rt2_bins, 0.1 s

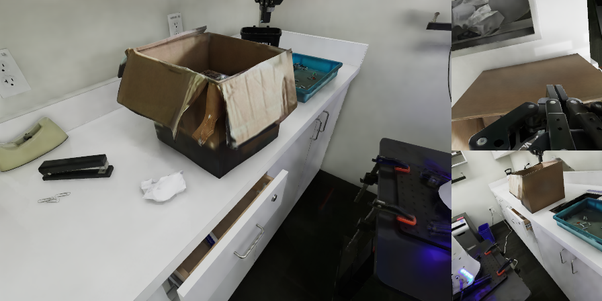R 622 -53 310, 2 4 -100, -91 41 0, 5. Camera 398 623 439, 35 -68 -64, -89 -45 -1

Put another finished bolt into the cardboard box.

0 134 148 126 128 128 128 255
